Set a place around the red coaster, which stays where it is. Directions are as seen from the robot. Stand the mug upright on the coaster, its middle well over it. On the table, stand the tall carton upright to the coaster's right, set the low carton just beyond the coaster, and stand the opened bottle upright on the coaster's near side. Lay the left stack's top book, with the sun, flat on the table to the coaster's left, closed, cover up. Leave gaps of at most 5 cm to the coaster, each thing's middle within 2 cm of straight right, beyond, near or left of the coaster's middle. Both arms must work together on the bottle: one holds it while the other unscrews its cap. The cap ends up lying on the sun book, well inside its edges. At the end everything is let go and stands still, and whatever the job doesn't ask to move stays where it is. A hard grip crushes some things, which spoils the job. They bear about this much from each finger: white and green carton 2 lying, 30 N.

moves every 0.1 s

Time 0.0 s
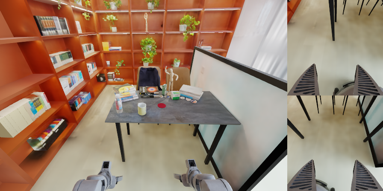C531 R563717347501586552600498501119e553614226 L445720344498587549600501502119e437614228 E500530

R505496503502500500500e504500497 E500499
R518485510507500501500e515500489
R533467518514499501500e530499478
R541449522519498500500e541496469
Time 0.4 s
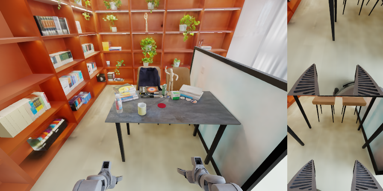C531 R571707354499577564600500501119e560613221 L445720344498587549600501502119e437614228 E500530

R539433523521495500500e547491466
R529422521522493500500e549487467
R515421517520492501500e545484471
R504434510516492501500e536485478
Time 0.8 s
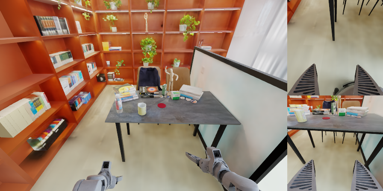C531 R581676363492555583600501510119e577609210 L445720345498587549600501502119e437614228 E500530

R499458504510494500500e523489486
R499484500503497500500e510495494
R500497499
hold
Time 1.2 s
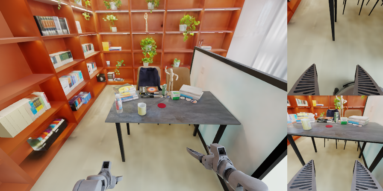C531 R581668364488550586599500513119e582607208 L445720345498587549600501502119e437613227 E500530

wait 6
L499499500501500501500e500500497
L497495500504500503500e501499489
L496488499508499505500e502497478
L494481496511498507500e502494468
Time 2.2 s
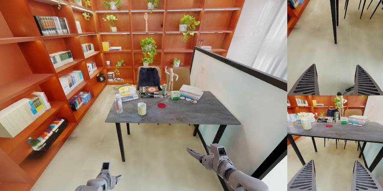C531 R581668364488550586599500513119e582606207 L443717345494584554600505503119e438613223 E500530

L496473492514498507500e503491460
L497463488516496507500e503487453
L496452482517494507500e503482450
L497442477519492505500e504477447
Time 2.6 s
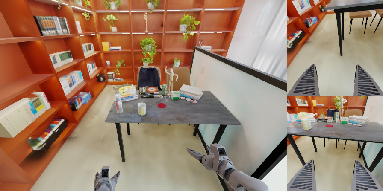C531 R581668364488550586599500513119e582606207 L442701343483568571598514511119e439608206 E500530

L495435470519490503500e504473447
L491432464518488501500e504469449
L487431461517487500500e504467454
L484434459515486499500e503467459
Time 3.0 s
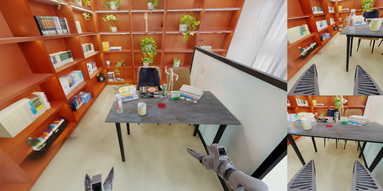C531 R581668364488550586599500513119e582606208 L437669329466544583594509534119e441595185 E500530

L483442460512486497500e503468465
L483452464510488497500e503472472
L485464471507491498500e502477479
L491479481504494499500e501486488
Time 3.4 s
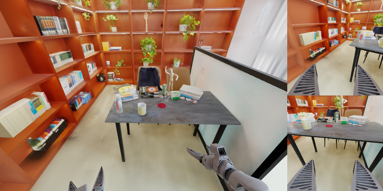C531 R581668364488550586599500513119e582606208 L431651316454535582588501548119e442586175 E500530

L497491492502497499500e500494495
L500497498
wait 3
B505500500
B510499500
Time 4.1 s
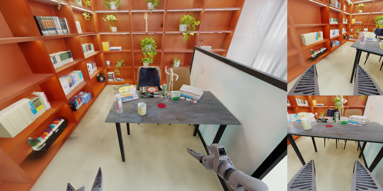C531 R581668364488550586599500513119e582606208 L431650315453534582587500550119e442585174 E500530

B515499500
B519498500
B520498500
B521498500
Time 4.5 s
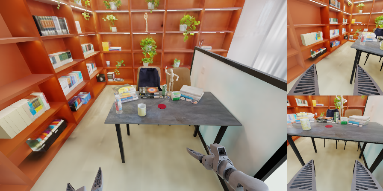C530 R583662366488550586599500514119e585600210 L434643317453534581587500550119e445578176 E500530

B521497500
B521497500
B522497500
B522497500
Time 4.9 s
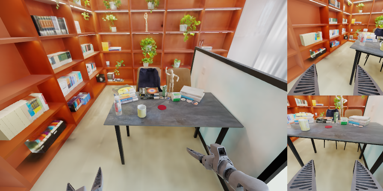C531 R581664365488550586599500513119e583602209 L432645316453534582587500550119e442580175 E500530

B522497500
B522497500
B521497500
B521497500
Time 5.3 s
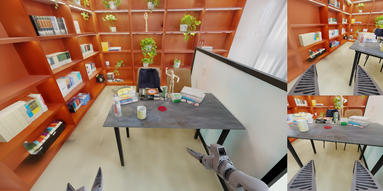C530 R582663368488550586599500513119e584601212 L432644320453534582587500550119e443579179 E500530

B521497500
B521497501
B521496500
B522496500
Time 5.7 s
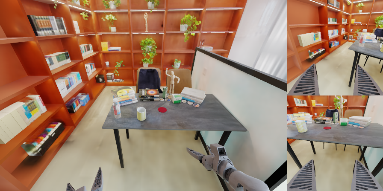C530 R580661366489550586599500512119e580599210 L430643320454534582587500549119e439577179 E500530

B522496500
B522497500
B522497500
B521497500
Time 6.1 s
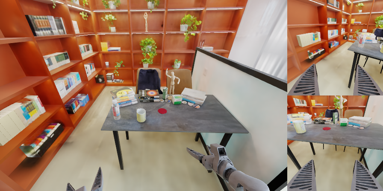C530 R581662366489550586599500513119e582600210 L431644318454534582587500549119e441578177 E500530

B521497500
B521497500
B521497500
B521497500
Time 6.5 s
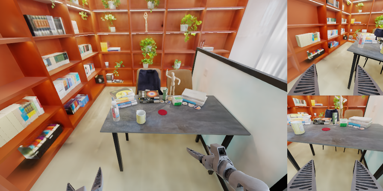C530 R581661369489550586599500513119e581599213 L431643322454534582587500549119e440577180 E500530

B521497500
B522496500
B522496500
B522496500
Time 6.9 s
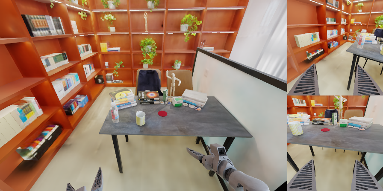C531 R583666366488550586599500514119e586604210 L434647317453534581586500550119e445582176 E500530

B522497500
B521497500
B521497500
B521497500
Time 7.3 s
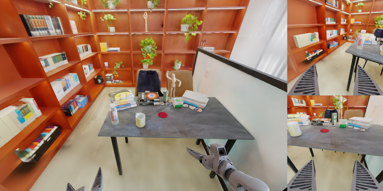C530 R586664369488550586599500513119e587602213 L436646321454534582587500549119e446580180 E500530

B521497500
B521497500
B522497500
B522497500
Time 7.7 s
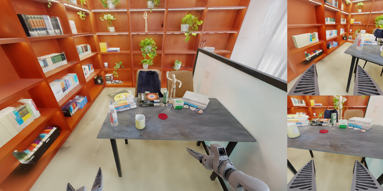C531 R581666368488550586599500514119e583604212 L432647319453534582587500550119e443582178 E500530

B522496500
B522496500
B521496500
B521497500
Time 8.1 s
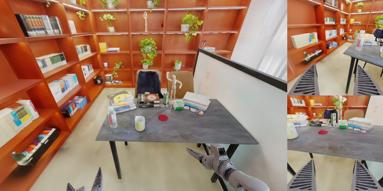C530 R586661367488550586599500513119e587599211 L436642319454534582587500549119e446577178 E500530

B521497500
B521497500
B521497500
B522497500
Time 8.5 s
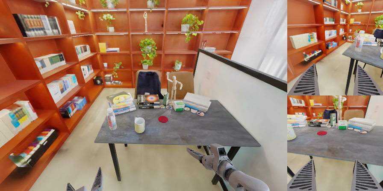C530 R585663367488550586599500514119e587602211 L435645318453534581586500550119e447580177 E500530

B522497500
B522497500
B522497500
B521496500
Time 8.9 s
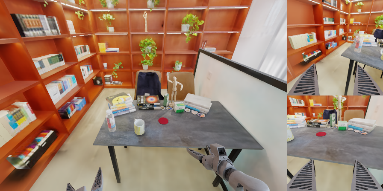C530 R581665368489550586599500513119e582603212 L431647320454534582587500549119e441581178 E500530

B521496500
B521496500
B521497500
B521497500
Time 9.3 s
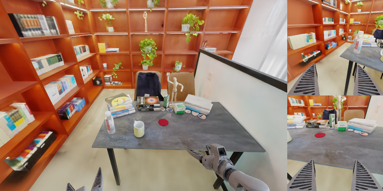C530 R585665364488550586599500513119e586603208 L435647315453534582587500550119e446581174 E500530

B522497500
B522497500
B522497500
B522497500
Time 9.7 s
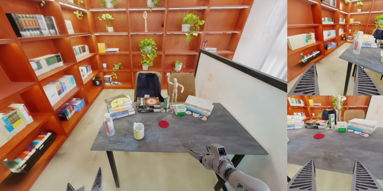C530 R581665368489550586599500513119e582603212 L431646320454534582587500549119e441581179 E500530

B521497500
B521497500
B521496500
B521496500
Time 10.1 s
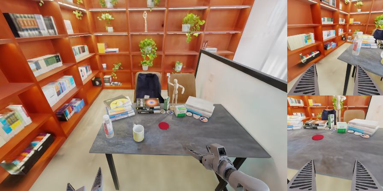C530 R582663368488550586599500513119e584601211 L433644319453534582587500550119e444579178 E500530

B521496500
B522497500
B522497500
B522497500
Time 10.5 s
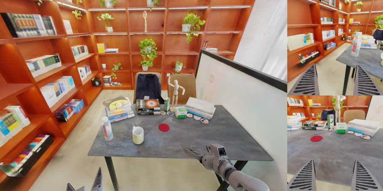C530 R585661370487550585599500515119e589599214 L436642320452534581586500551119e449577179 E500530

B522497500
B521497500
B521497500
B521497500
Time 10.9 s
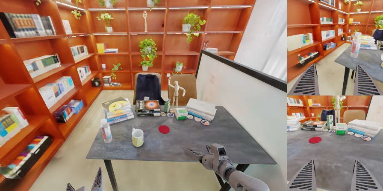C532 R582668365488550586599500513119e584606209 L433649316453534582587500550119e443584175 E500530

B521497500
B521496500
B521496500
B522496500
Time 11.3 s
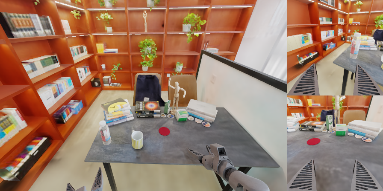C530 R583666363489550586599500513119e584604207 L433647316454534582587500549119e443582175 E500530

B522497500
B522497500
B522497500
B521497500
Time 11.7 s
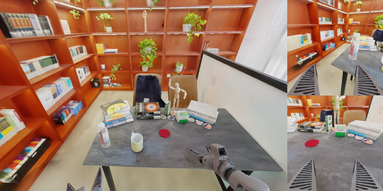C530 R581663368488550586599500514119e584602212 L432645318453534581586500550119e444580177 E500530

B521497500
B521497500
B521497500
B521497500
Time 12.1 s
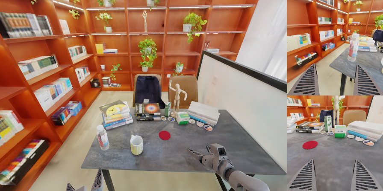C530 R580660366488550586599500513119e582598210 L430642317453534582587500550119e441576176 E500530

B522496500
B522496500
B522496500
B522497500
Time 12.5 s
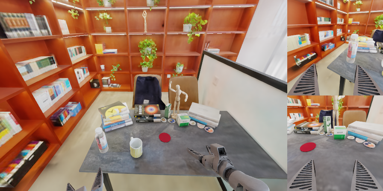C530 R579661369489550586599500513119e579599213 L429642321454534582587500549119e439577180 E500530

B521497500
B521497500
B521497500
B521497500
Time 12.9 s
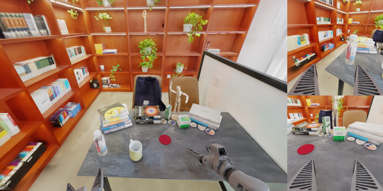C530 R582665367488550586599500514119e585604211 L433647318453534581586500550119e444582176 E500530

B521497500
B522497500
B522496500
B522496500
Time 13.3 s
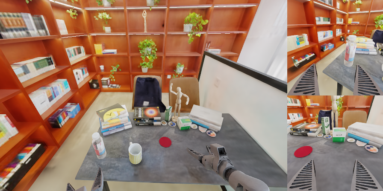C530 R582664367488550586599500513119e584603211 L433646318453534582587500550119e444581177 E500530

B522496500
B521497500
B521497500
B521497500
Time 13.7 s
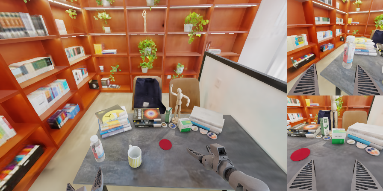C531 R583664365490550586599500511119e581602209 L432645320455534583588500548119e440580178 E500530

B521497500
B521497500
B521497500
B522497500
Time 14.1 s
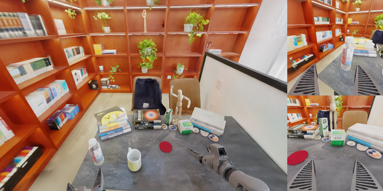C531 R581667367488550586599500513119e583605211 L432648319453534582587500550119e442583178 E500530

B522497500
B522496500
B522496500
B521496500
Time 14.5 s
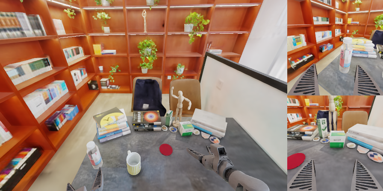C530 R580662368488550586599500514119e583600212 L431644319453534581587500550119e442578178 E500530

B521497500
B521497500
B521497499
B521497500
